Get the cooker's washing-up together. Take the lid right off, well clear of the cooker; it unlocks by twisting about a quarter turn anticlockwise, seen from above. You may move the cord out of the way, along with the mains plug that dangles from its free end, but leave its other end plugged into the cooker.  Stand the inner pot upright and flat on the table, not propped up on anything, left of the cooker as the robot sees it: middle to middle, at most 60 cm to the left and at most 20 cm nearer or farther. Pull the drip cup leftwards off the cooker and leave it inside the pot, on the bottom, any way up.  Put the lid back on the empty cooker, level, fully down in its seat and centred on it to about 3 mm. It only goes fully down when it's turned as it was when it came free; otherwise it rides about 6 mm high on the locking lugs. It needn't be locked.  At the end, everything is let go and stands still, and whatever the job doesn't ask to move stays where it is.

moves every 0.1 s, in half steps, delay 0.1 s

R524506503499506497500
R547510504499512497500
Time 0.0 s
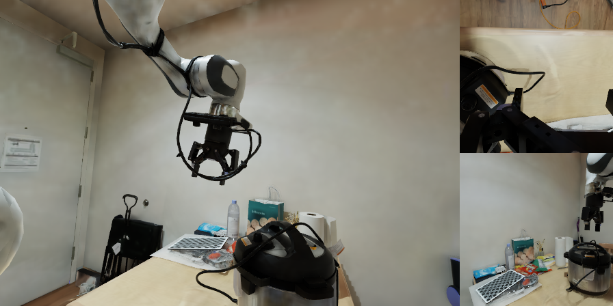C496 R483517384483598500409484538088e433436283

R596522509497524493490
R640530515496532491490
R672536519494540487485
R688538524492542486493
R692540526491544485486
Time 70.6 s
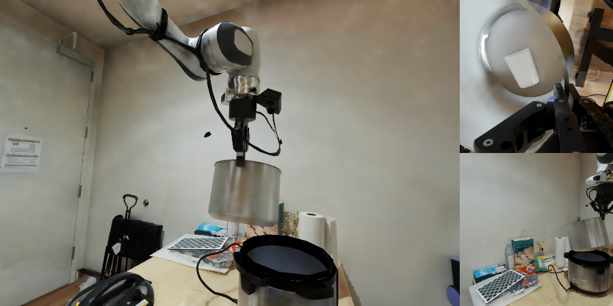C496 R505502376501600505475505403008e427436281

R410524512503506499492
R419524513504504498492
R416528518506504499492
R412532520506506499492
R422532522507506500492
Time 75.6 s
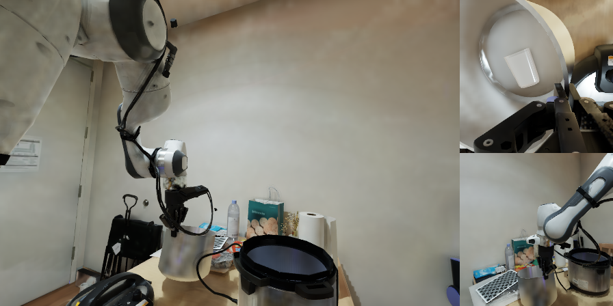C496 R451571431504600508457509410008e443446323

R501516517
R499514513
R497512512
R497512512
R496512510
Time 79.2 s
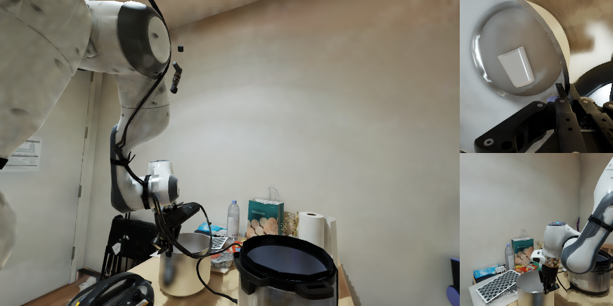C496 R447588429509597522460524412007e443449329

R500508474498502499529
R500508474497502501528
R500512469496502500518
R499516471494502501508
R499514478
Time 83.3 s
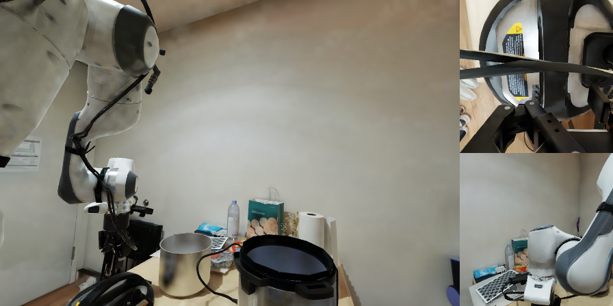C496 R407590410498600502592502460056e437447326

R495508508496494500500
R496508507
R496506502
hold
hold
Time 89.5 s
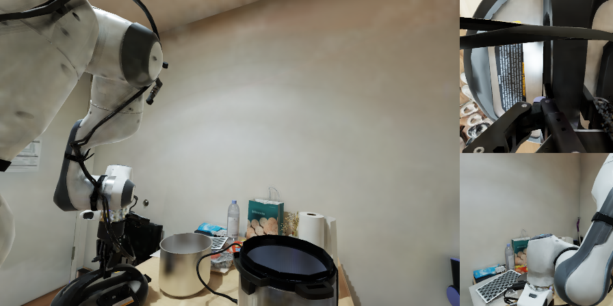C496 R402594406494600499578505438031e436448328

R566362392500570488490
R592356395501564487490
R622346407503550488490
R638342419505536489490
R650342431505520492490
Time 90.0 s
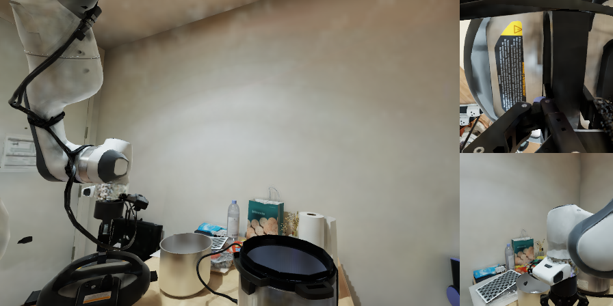C496 R411574391496600498547500412031e423438300

R651346441506510494490
R651358451507506497490
R649370459
R652384468504502500490
R659394477502502501490
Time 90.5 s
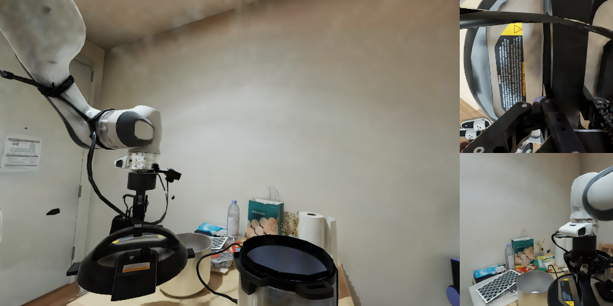C496 R440552384499600500538501408031e416437278

R663406492500502500490
R668412504500504500490
R670426515500504500490
R672436523499506502490
R673450533498506503490
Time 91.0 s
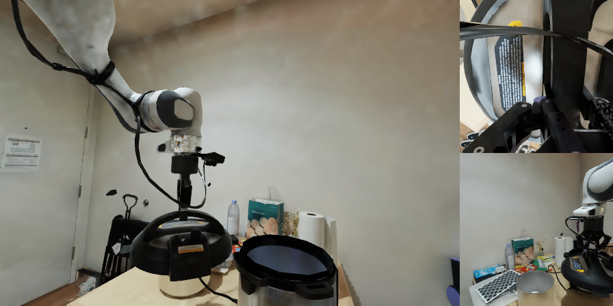C496 R471540382501600502533502406031e420437280

R674458539495508504490
R672464542495506504490
R670468546497506505490
R662474543498504503490
R656476542498504503490
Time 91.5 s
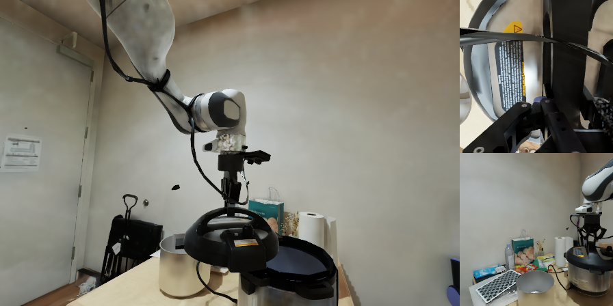C496 R504538387501600502525501403031e434436294

R645482537498502503490
R637486534500502504490
R625492531
R618498527500498504490
R595498522
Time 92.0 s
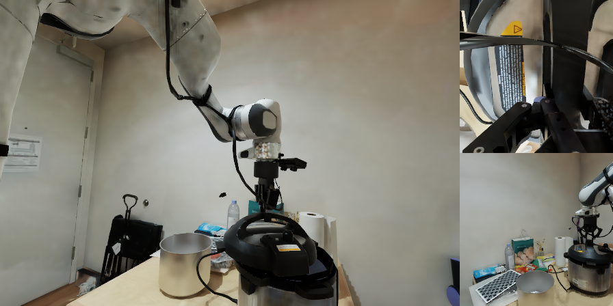C496 R530542393501600501519501402031e451441308

R576498517
R546484513
R522474509501494503490
R506468502501494503490
R503462499501494503490
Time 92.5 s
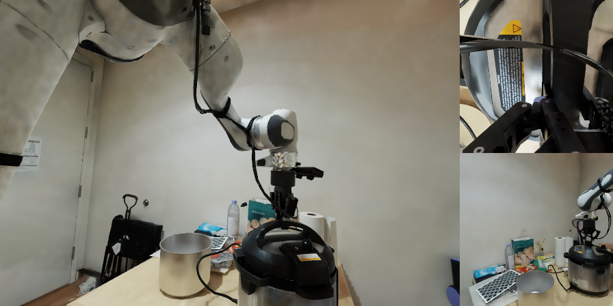C496 R541548395500600500519500402031e460446314

R501456498
R501456498
R501460498
R501470498
R499482497
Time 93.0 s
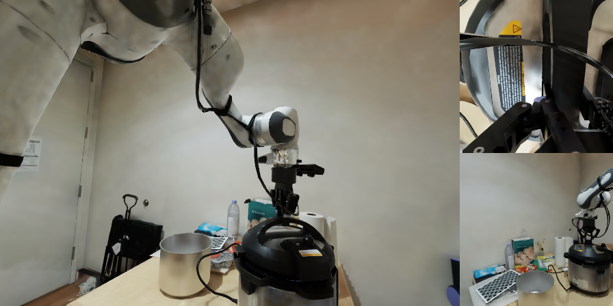C496 R542544396500600500521500402031e460446314

R490494496
R487502499
R486506500
R490506501
R494506498
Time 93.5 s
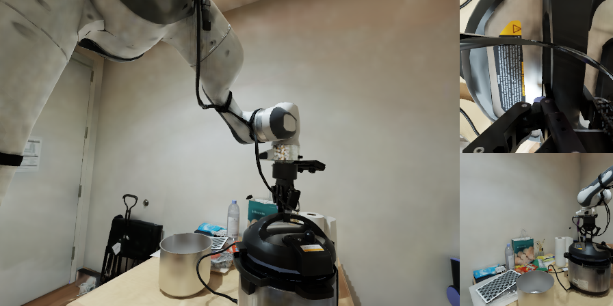C496 R542542396500600500522501402031e460446314

R497504498
hold
hold
hold
hold
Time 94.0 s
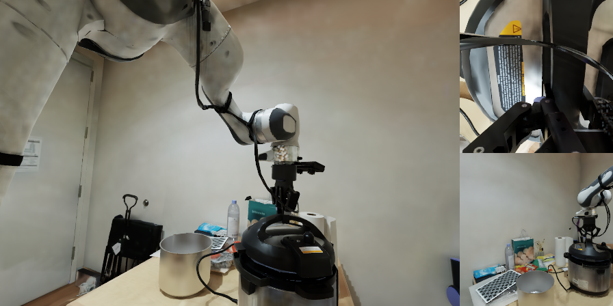C496 R542543395499600500522500402031e460446314

hold
hold
hold
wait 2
R503514502
R506524506
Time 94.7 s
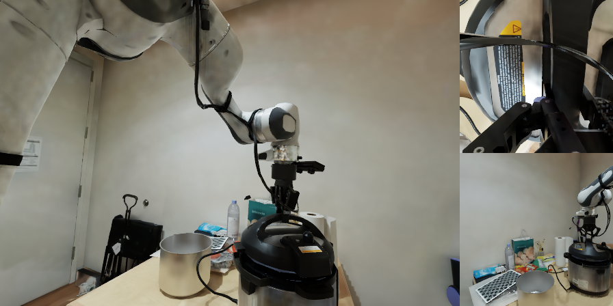C496 R541542395499600501521501402031e460446313

R506534506
R506540506
R506544506
R506548509
R508544510498498499490
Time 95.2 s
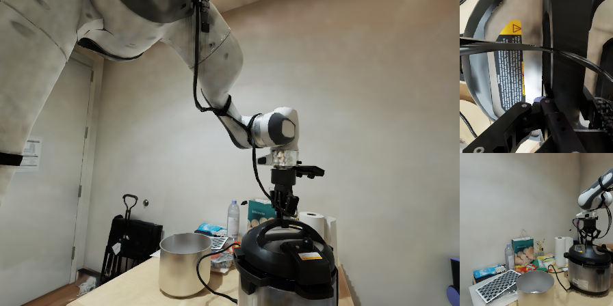C496 R541546395499600501521502402031e460446313

R508542510497494501490
R504532505497498501490
R501528498497502501490
R501528498
R501528498
R499528497
R499528497
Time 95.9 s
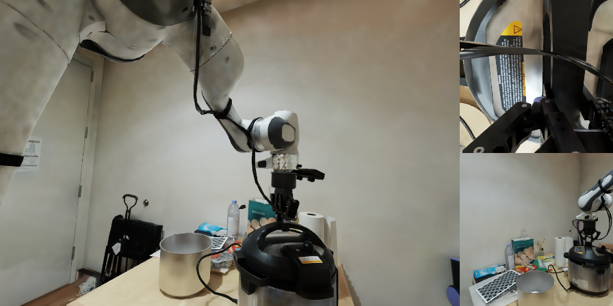C496 R542549396500600502521502402031e460446314

R499526497
R500524496
R500524496
R500524496
R500514496
R500504496
R500504496496500502527
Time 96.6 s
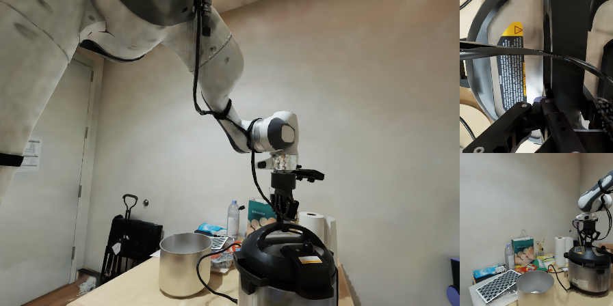C496 R542549396500600503520503402031e460446314

R500504496496500502527
R500504496496500502527
R498502499496498502520
R496500502496498502510
R497498505
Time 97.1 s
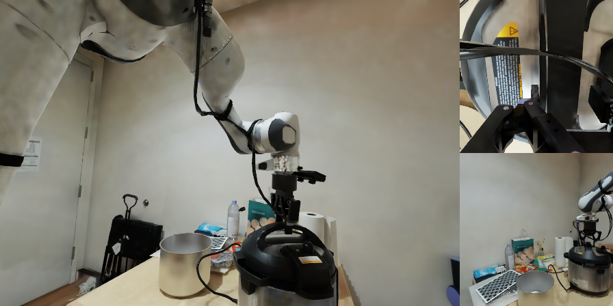C496 R542550395500600502520502402058e460446314

R498496503
R501494506
R504496505
R505498503
R504500500
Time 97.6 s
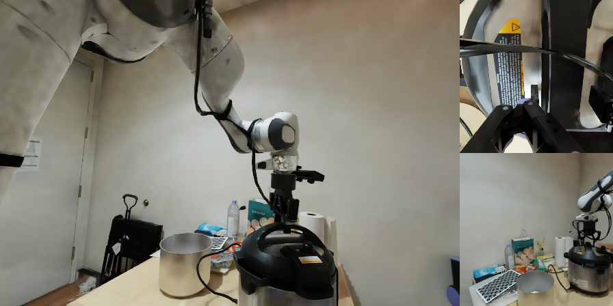C496 R541550395499600501520501402058e461447314

hold
R502472497
R502444497
R503400488
R502364478
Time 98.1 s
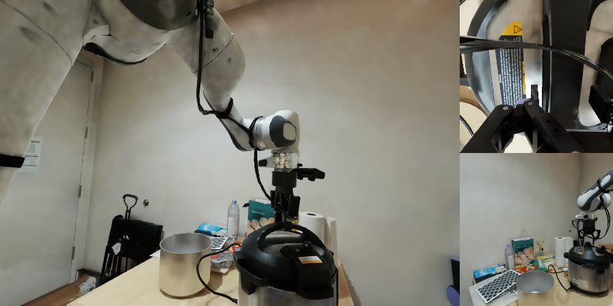C496 R542546396499600500520500402058e461447314

R501366465
R501380458
R498426466
R497464475
R498492485
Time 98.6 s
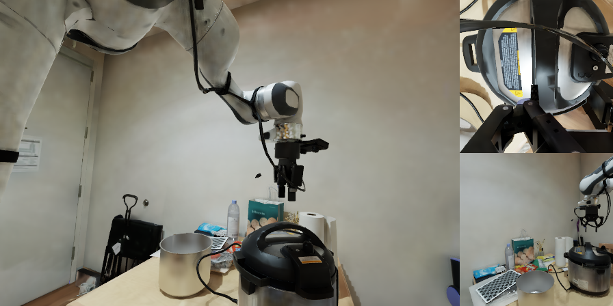C496 R543526392500600500519500402058e457444311

R498502489
R496502491
R496502491
R496502491
R495500492
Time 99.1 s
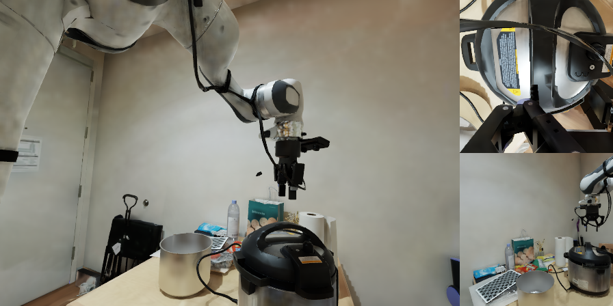C496 R543525391499600500520500402058e457443310

R496500495
R494498498
R493496500
R493496503
R496496502
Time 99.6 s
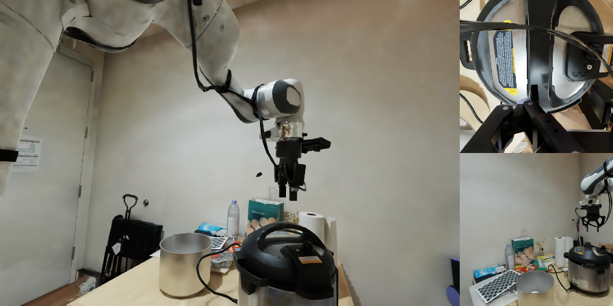C496 R543525390499600500521500402058e456443310

hold
hold
R502502504
R501502506
R503502507
R501502506
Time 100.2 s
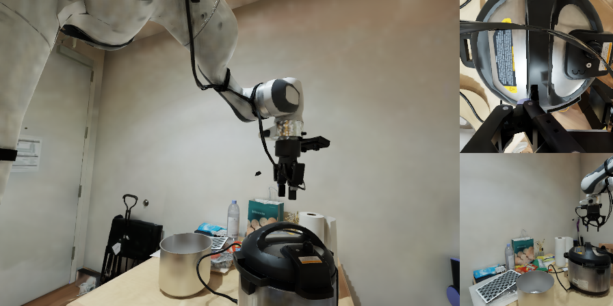C496 R543525390499600500521500402058e456443309

R501502506
R501502503
hold
hold
hold
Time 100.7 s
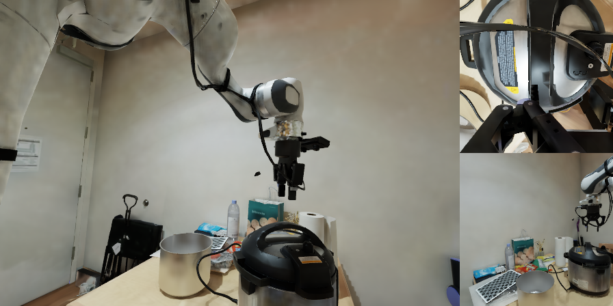C496 R543525390499600501521501402058e456443309

hold
hold
hold
hold
hold
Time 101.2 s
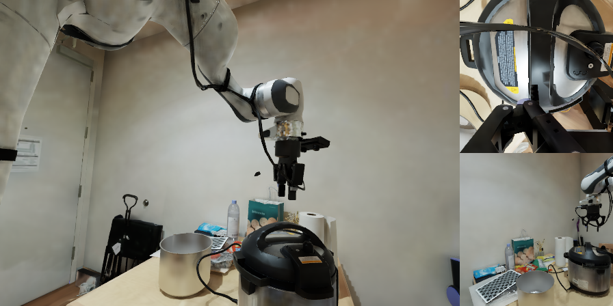C496 R543525390499600501521501402058e456443309

hold
hold
hold
hold
hold
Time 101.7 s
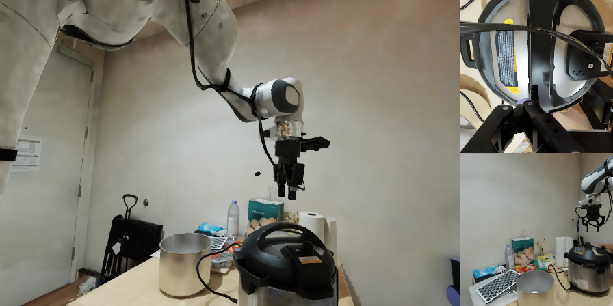C496 R543525390499600501521501402058e456443309

done
